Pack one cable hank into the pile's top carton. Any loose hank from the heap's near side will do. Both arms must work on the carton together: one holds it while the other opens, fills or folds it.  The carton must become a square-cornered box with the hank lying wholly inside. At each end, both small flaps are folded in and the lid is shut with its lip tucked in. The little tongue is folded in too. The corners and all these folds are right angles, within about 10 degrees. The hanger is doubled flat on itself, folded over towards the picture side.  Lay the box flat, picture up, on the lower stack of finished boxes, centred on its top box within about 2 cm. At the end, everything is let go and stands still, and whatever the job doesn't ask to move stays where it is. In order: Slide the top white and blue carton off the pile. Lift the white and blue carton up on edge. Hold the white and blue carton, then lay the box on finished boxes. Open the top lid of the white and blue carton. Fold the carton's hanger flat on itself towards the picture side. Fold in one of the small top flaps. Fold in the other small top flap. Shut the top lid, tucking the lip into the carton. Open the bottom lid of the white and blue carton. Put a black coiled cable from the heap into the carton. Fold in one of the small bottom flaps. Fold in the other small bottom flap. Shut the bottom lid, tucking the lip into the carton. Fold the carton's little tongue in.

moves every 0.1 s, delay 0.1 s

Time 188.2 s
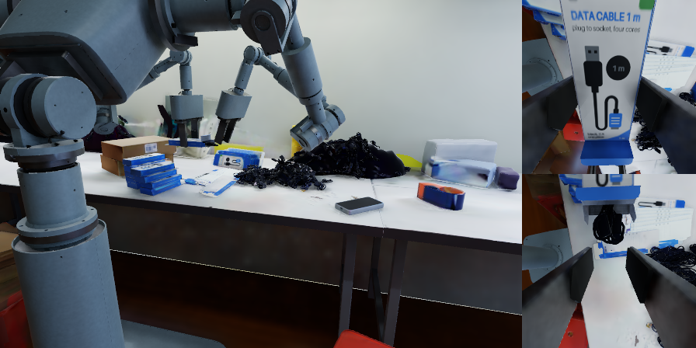C515 R460547532464593512542505591041e546522480 L428552545501600500541500591061e352515539

R503503498492510513500
R501503498491510513500
R501503498491510513495e508512479
R502503499491509513495e507511478
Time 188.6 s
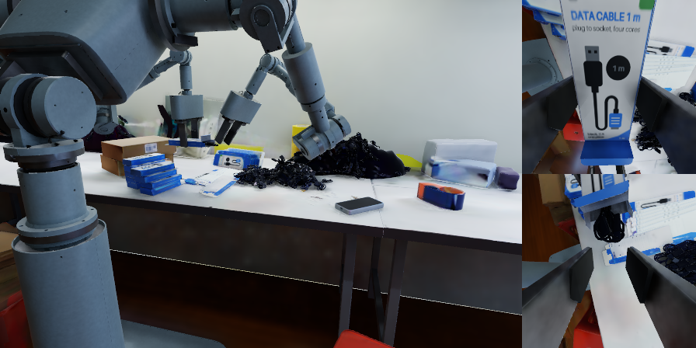C515 R461547531448585507551524582040e549528470 L428552545501600500541500591061e352515539

R503504499491509513495
R501503500491510513500
R501503499491510513500
R501503498491509513500
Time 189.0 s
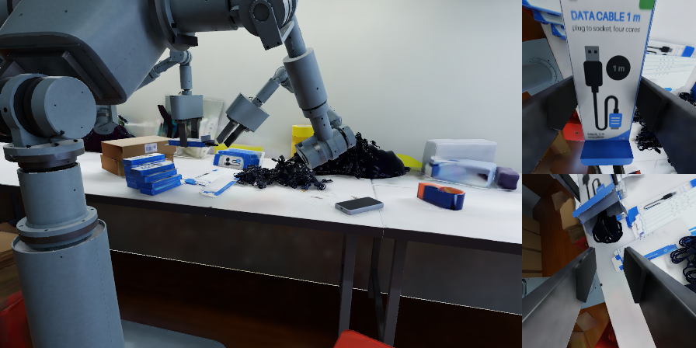C515 R461548531431572506555547569034e549535459 L428552545501600500541500591061e352515539

R501503498491509513500
R501503499491510513500
R501503499491510513495
R501503499491510513495
